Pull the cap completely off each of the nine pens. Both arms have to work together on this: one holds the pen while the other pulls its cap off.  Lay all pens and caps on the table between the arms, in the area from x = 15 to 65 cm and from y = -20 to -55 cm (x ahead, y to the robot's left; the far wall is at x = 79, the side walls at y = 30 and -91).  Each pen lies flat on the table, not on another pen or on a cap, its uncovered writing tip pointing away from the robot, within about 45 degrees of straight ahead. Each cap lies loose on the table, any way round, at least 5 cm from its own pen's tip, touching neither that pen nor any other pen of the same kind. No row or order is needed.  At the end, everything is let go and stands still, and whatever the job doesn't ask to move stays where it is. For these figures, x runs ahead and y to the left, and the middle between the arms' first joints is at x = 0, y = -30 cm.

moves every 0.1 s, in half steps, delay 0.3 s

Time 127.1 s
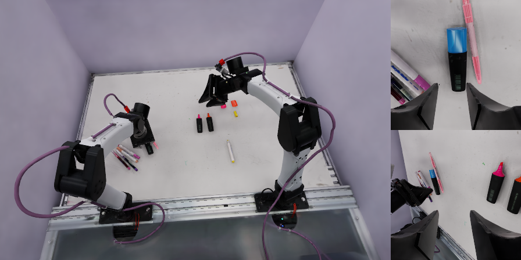C560 R511682380424562520565575512045 L446710346486596526591502542039

R497502503 L502492506
R497502503 L502492506
R497502503 L502490506
R497502503 L502492506
R497502503 L502490506
R497502503 L509500504502496499500
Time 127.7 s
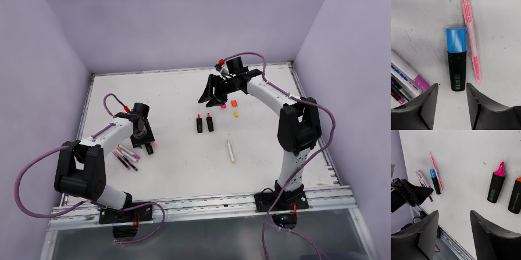C560 R510682380424562520565575512045 L446710346486596526591502542039

R497502503 L516508500502494499500
L515526500502494499500
L513540501
L508550500
L504552499
L504538501
L505530503
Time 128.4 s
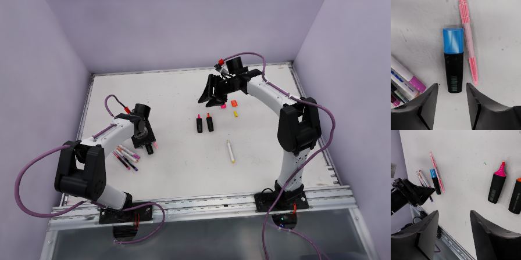C560 R510682380424562520564575512045 L447712346487596527590500543039

L504528501
R501504502 L504530499
R500506500 L503534495
R500504500 L503534495
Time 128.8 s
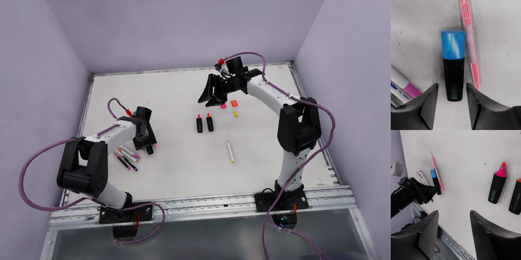C560 R510681381424562520564576513045 L448716347487595527590500544039

L503534495
L503528495
L503524495
L502526493
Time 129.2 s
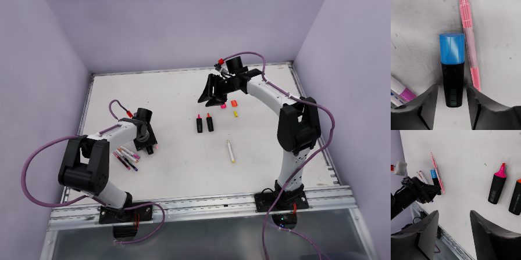C560 R510681381424562520564576512045 L448719347487595527590500544039

L502526493
L502524493
L502524493
L502526493
L502524493
L502524493
L502524493497498503461
L502524493497498503461
L501526489497498503475
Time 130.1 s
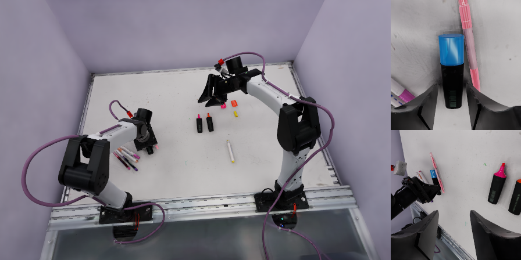C560 R510682381424562520564576512045 L448719347487595527590499544039

L501526489497498503475
L501526489497498503475
L501496489
L501466489
L501466489
L503436495
L505416503
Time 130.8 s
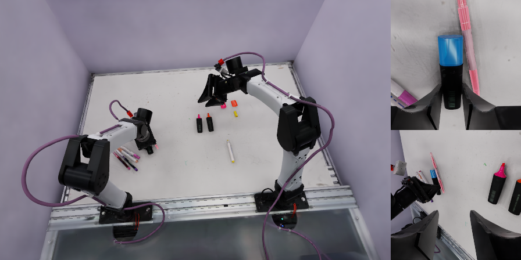C560 R510682381424562520564576512045 L448719347487595528590499544026

L505430503
L520432505502498499490
L534440503498500499490
L557442511500504485490
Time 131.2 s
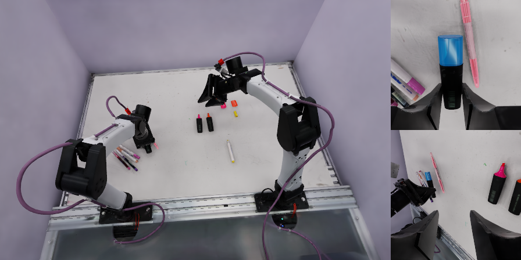C560 R510682381424562520564576512045 L448711347487595527590500544026

L575444523507506473490
L560466512504504476490
L570470514504506470490
L581466523509508464490
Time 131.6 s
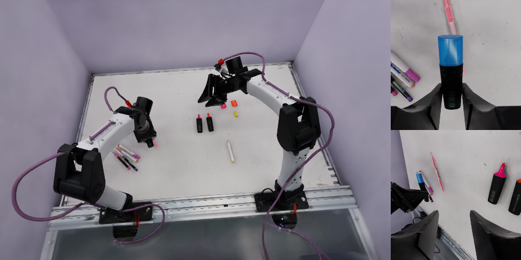C560 R510682381424562520564576512045 L452702349490595530591496542026

L571468524510506468490
L582468533513506465490
L592464539516508460490
L581466537515506465490
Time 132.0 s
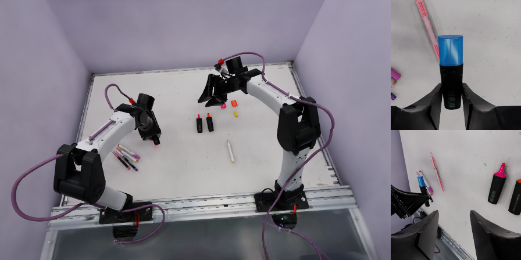C560 R510682381424562520564576512045 L460699350503595531591484539026

L590466541516508462490
L595466544517510458490
L584470539515508465490
L590472541516510462490
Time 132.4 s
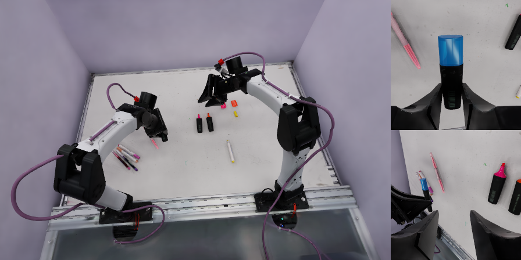C560 R510682381424562520564576512045 L469696353517592534589470536026

L597472543515510458490
L583476537513510465490
L591476537514510463490
L595476536516512460490
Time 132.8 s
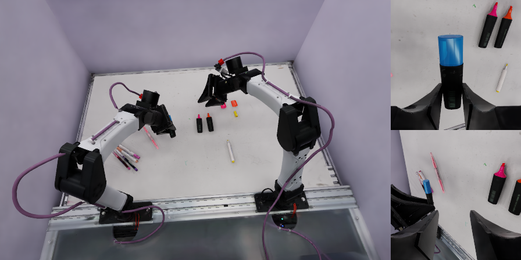C560 R510682381424562520564576512045 L478693357532587539584456530026

L583478531515510465490
R486514496 L584486526510508470490
R476526494 L577494522506506478490
R467534493 L576500518505506480490
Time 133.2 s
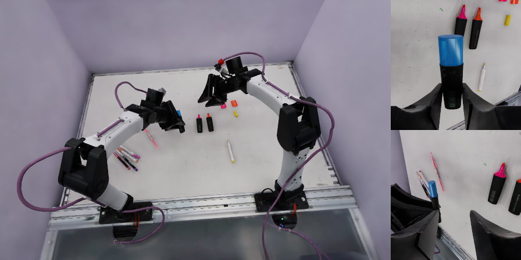C560 R510682381424562520564576512045 L488690361545578542578442524026

R474536495 L563498516504504484490
R483542499 L542494515505502488490
R490544501499506496500 L526494511504500491490
R490544503499506496500 L517500508503500495490
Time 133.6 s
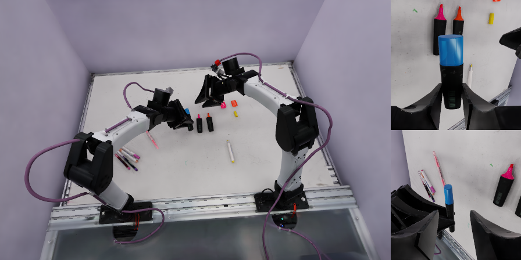C560 R506682379422560518563576514045 L497691363552574543574436521026

R491544498498506494500 L514506504
R491542498498504494500 L513510501499500498490
R494540500500506494500 L510516499
R494540500500506494500 L508520498498498501490
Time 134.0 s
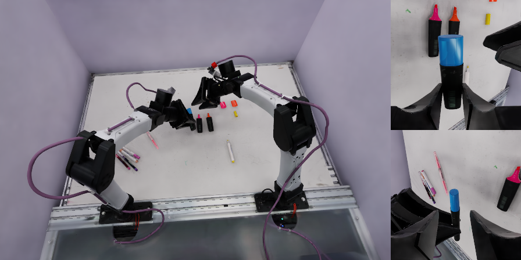C560 R502684379422560518562577514045 L498691364554573543573434521026

R496540499498506494500 L508522498
R500536500499504496500 L508518498
R505532503499504496500 L510516499
R509530502498504494500 L510514499
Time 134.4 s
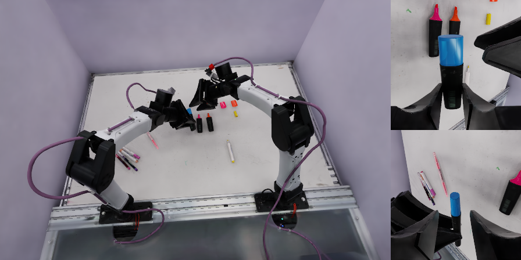C560 R500686379422560518563577514045 L498692363553573543573435521026

R509528502498504494500 L510514499
R509528502498504494500 L512514499
R509526502498504494500 L512514499
R509524502501504496500 L512512499
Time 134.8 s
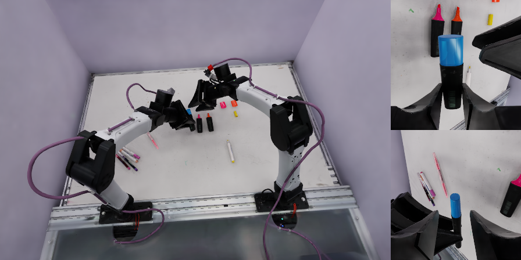C560 R499687379422560518562577514045 L498692363553573543573435522026

R509524502501504496500 L513512501
R509524502501504496500 L512512499
R510524499498504494500 L512512499
R510524499498504494500 L513512501
R510524499498504494500 L512512499
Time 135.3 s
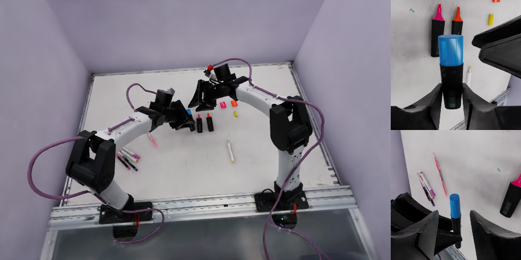C560 R499688379422560518562577514045 L498692363552573543573435522026

R510526499498504494500 L512512499
R510524499498504494500 L512512499
R510524499498504494500 L513512501
R510524499498504494500 L513512501
R510524499498504494500 L510512499
R510524499498504494500 L508510500
R510524499498504494500 L508508500
R506518500 L508508500
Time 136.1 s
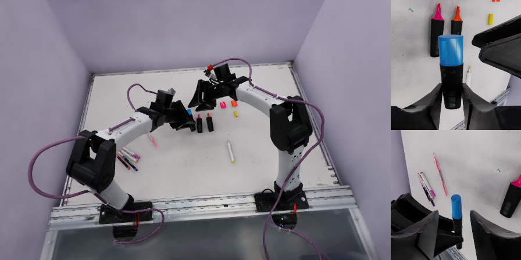C560 R499688379422560518562577514045 L498693363553573543573435522026

R505508503 L508508500
R501504504 L509508502
L508508500
L506508500
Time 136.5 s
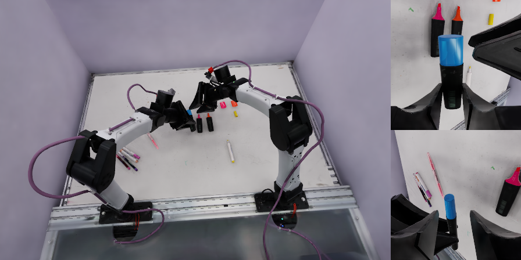C560 R500690378424562519565575512045 L498693363553573543573435522026

L508508500
R481504505 L504504501
R460506507 L502502499
R447518502
R440520500
R456500506507502504460
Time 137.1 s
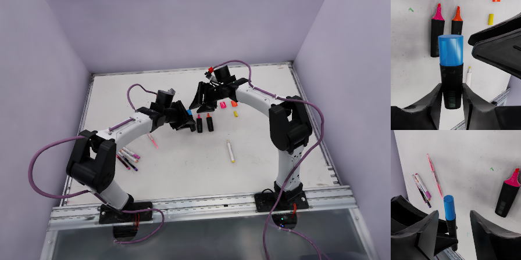C560 R500691378424563519565575511045 L498693363553573543573435522026

R475484515508502506460
R489476520508504506467
R498480521507504504486
R498482521507506502486
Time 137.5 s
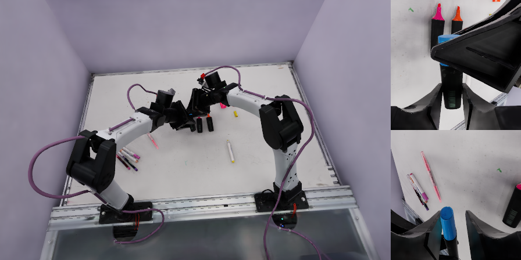C560 R493697376425564516566574511024 L498693363553573543573435522026

R498480521507504502486
R501474539514510504490 L507506481494506500490
R502466558521514507490 L513514463485510500490
R504454580529518508490 L516522439477516498490
R503444599538522510490 L520528417468520498490
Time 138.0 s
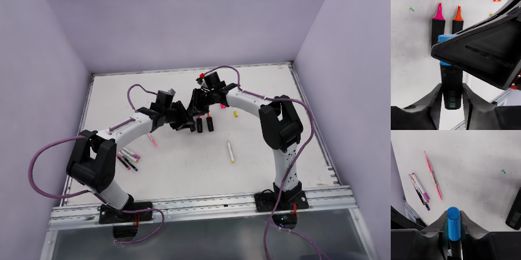C560 R492697376425564516566575512015 L498693363553573543573435522026

R506432619547528512490 L523534396460526497490
R508420641556532513490 L526540372451530497490
R508420639554532514490 L527538374451530497490
R509420637554532514490 L526538377451530497490
R509420637554532514490 L526538377451530497490
R509420635554532514490 L526538377451530497490
R509420635553532512490 L526538377451530497490
R509420635551532513490 L526538377451530497490
R512412623548528516490 L516538379452526499490
R509418599541522513490 L503520414462516498490
R498432596532514510490 L498510440477508500490
R490440605523510508490 L501506452488502501490
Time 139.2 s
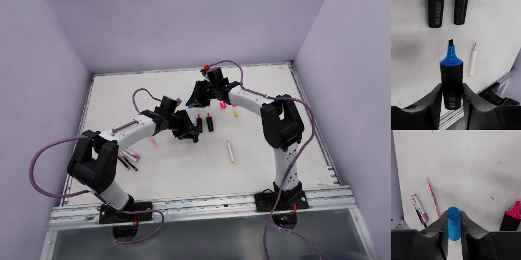C560 R494693389427558536566573516015 L502697349558578523575438523026

R512462582514504498490 L492500500502500516490
R549490549504502484490 L482490547514498529490
R580516505494500472490 L474484592526498541490
R589520490493496467490 L470490616532500549490
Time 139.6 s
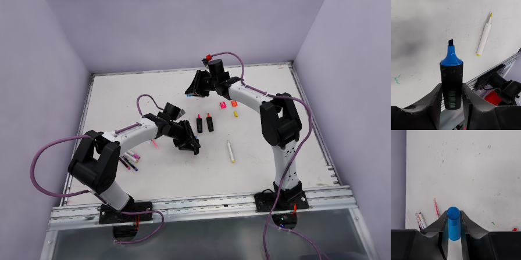C560 R492687402427550546564574522015 L503700337559581507576442527026

R588514480495494466490 L459506613530502556490
R588508473494492464490 L449516606527502561490
R591504468494492464490 L446520602528504563490
R592500466495492466490 L446520604529504565490
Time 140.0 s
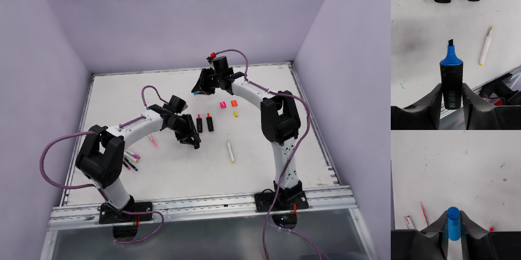C560 R501693404433559545572568517015 L503699346548587511584451524026

R592498466497490466490 L445526601529506565490
R592504464497490466490 L447530600527506565490
R591514460492490465490 L448542587525504559490
R590524458490490463490 L449550579523504554490
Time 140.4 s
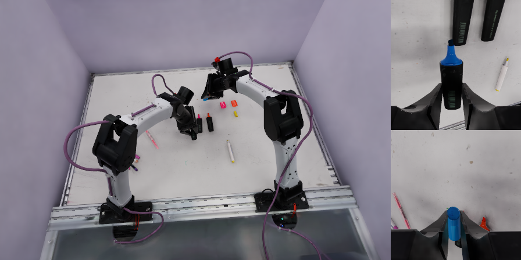C560 R513699401442572539581556516015 L500704359526595518594471518026

R584530460490490463490 L454546559520502540490
R583536462490490465490 L464536550518500526490
R562524470492492473490 L476510548519500515490
R553528475495492481490 L480506547520498511490
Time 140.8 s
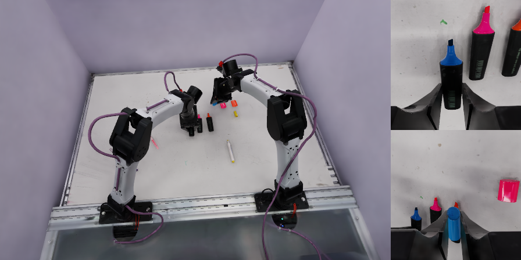C560 R524704397453582533588544517015 L496715367504598522599493513026

R543528482497494488490 L478508539516498512490
R541536482497496490490 L476512534514498513490
R531520493500498494490 L475512530512498513490
R520512505505498496490 L474514526510498512490
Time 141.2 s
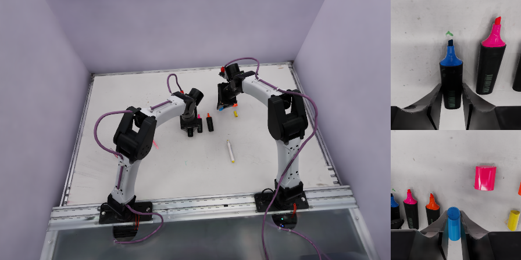C560 R531710393462588528592535518015 L495718369501597524599496511026

R513508511508498498490 L474514524508498512490
R512514507506498498490 L473516522508498512490
R512516505 L473516522508498512490
R512516505 L473518522508496512490
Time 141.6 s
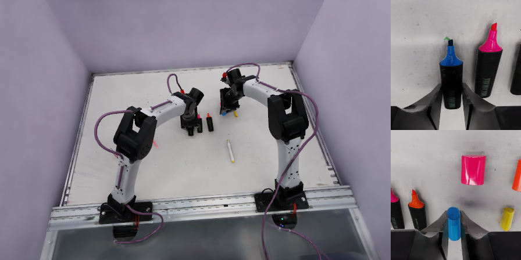C560 R535715390464590525593532518015 L495718370501596526599496511026

R512518505 L471518523508496512490
R513522503 L470520521506496513490
R513522503 L470520521506496513490
R513516503 L470520519506496513490
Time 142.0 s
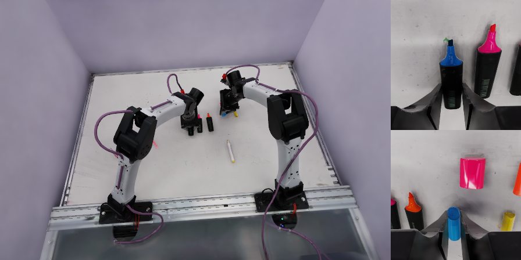C560 R535717391463589527593532519015 L495718371501596527599496511026

R513512503 L470520519506496513490
R515512500 L470520519506496513490
R514512498 L470520519506496515490
R514512498 L470520519506496515490
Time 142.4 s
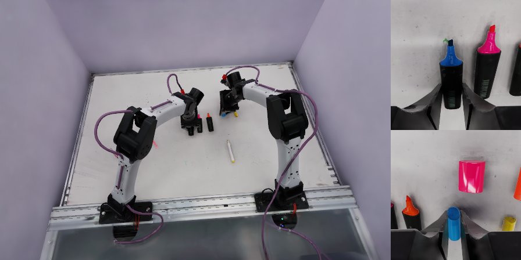C560 R535718391463589528593533519015 L496718371501596527599495511026

R514512498 L471518516504498513490
R516512498 L471518514504498513490
R514512498 L472518512502498514490
R514512498 L472518512502496514490
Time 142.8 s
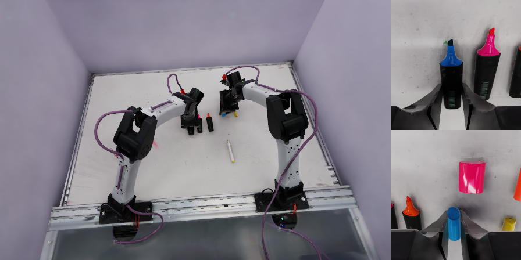C560 R535718391463589528593533519015 L496719371501596528599496511026

R513512496 L472518512501496512490
R513512496 L472518512501496512490
R513512496 L472518512501496512490
R513512496 L472518512502496514490
R513512496 L472518512502496514490
R513512496 L472518512501496512490
R513512496 L472518512501496512490
R512512497 L472518512501496512490
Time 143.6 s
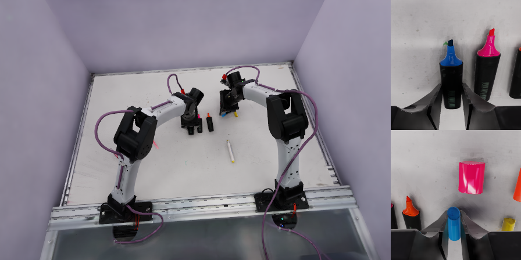C560 R535718391463588528592533519015 L496719372501596529599496511026

R511512495 L472518512502496514490
R511512495 L472518512501496512490
R507504496 L477506508501496512490
R505496496 L485496506501496512490
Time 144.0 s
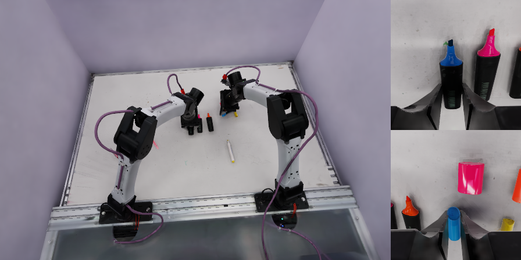C560 R535718392462588528592533520015 L496719372501596529599496511026

R505492496496500495524 L485492506501496512515
R505488496496500495524 L485488506503496512515
R506470498496500495522 L486468508503496512514
R511456495496502493500 L484450509503496512500
R509428493496502493500 L483420513505496509500
R504400499 L489396520508496508500
R488378501501500512508 L469392515508488506489
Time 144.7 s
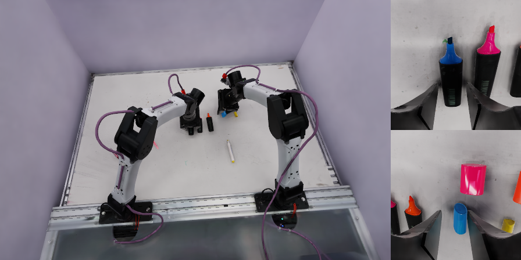C560 R535717392462588528592533520037 L495718370499596527599498511039

R478368496501500525508 L448392508508480506489
R467366484497500534506 L420408497506470507491
R450360479497500542500 L404408500510466506500
R435358475498500546500 L389418504514462504500
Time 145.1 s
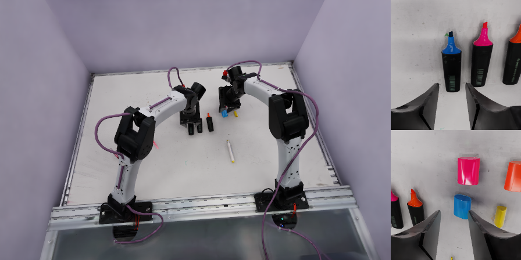C560 R536712391465590525593531519042 L495711370498597525599500511033

R425360469497502549500 L381434498512462505500
R420364468498502551500 L382452496510462506500
R414366466498502551500 L388460494510462506500
R406372462498500551500 L389466496512464507500
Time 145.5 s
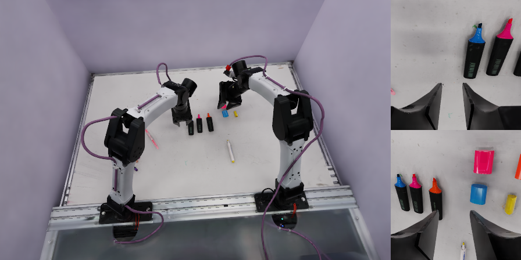C560 R533702390453586522588544516045 L485703368494597523597500523029

R399380460498498552500 L392468499514464506500
R394400457497496549500 L393472503516464506500
R394420457496496547500 L396476506518464505500
R419430469500498535500 L422476511516472506500
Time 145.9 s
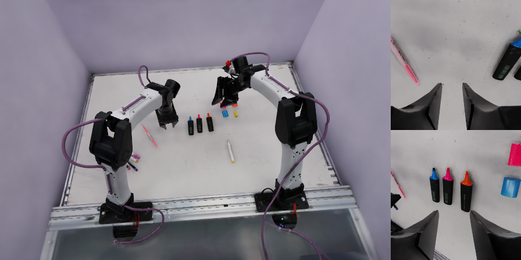C560 R525692387440577521580559512045 L470703364489598519593503538029

R442432479502498529500 L431482513517476508500
R464426489506498521500 L438484517519478507500
R475428492507498519500 L437490511517478508500
R478432489507498517500 L444482514516480506500
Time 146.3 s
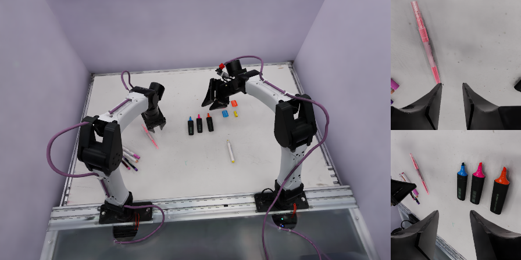C560 R514690382430569518571570509045 L458704362486597518586503551029

R478432489507498517500 L452482520519484507500
R480434489506496515500 L462484521517488508500
R480434487506496515500 L464488518517490508500
R482434486508496514500 L464486520514492506500
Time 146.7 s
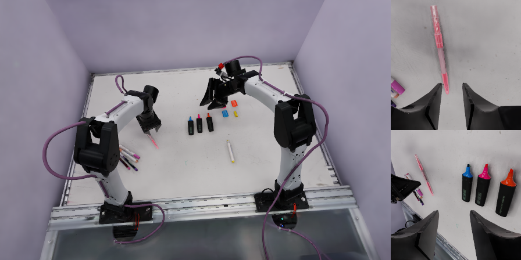C560 R512689382428567518569571509045 L453707361485597517583503556029

R482434488508496514500 L464486518514492506500
R482434488508496514500 L466484518514492506500
R482436486506496513500 L467486517514494506500
R482436486506496513500 L467486517512494507500
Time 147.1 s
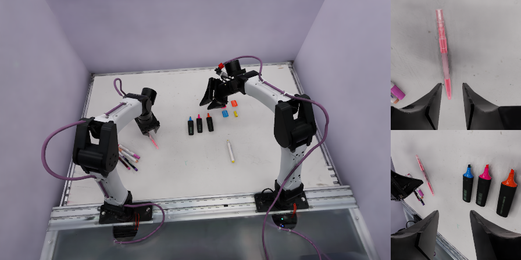C560 R512689382428567519569572509045 L451710361485597518582502558029

R482436486506496513500 L470480519512496507500
R482436486506496513500 L474474520512496507500
R482436486506496513500 L476474517512498507500
R482440488508496512500 L477474515510498507500
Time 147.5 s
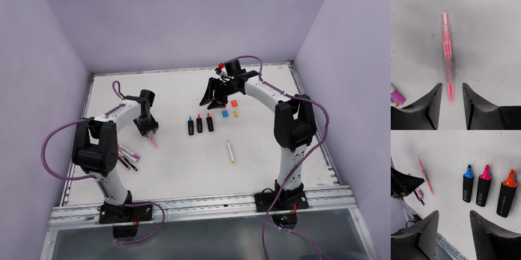C560 R512689382428567519569572509045 L450712361484597518581502559029

R485454492505496509500 L477474513510498507500
R488474495504498505500 L477472515510496507500
R492492500 L477472515510496507500
R495496504 L477472513510496507500
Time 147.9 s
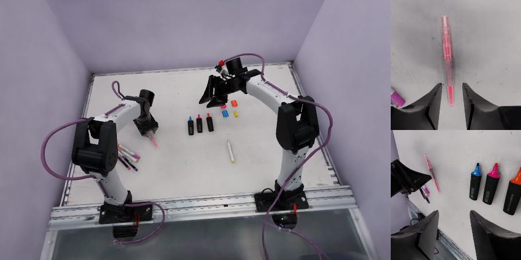C560 R511683381425563520566574511045 L450712362484597519581501559029

R494496502 L477472513510496507500
R495496504 L477472513510496507500
R495496504 L477472515510496507500
R495496504 L477472515510496507500
